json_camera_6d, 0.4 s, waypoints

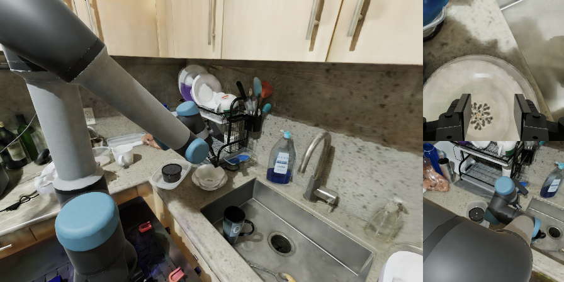R 13 93 799, 36 73 58, 26 52 -81, 36. Camera 579, 3 -91 -42
{"arm": {"position": [0.013, 0.093, 0.799], "rotation": [0.898, -0.441, -0.001, 0.257, 0.524, -0.812], "gripper": 0.036}}

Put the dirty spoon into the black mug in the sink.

{"arm": {"position": [0.088, 0.125, 0.654], "rotation": [0.928, -0.144, -0.343, -0.253, 0.430, -0.866], "gripper": 0.036}}
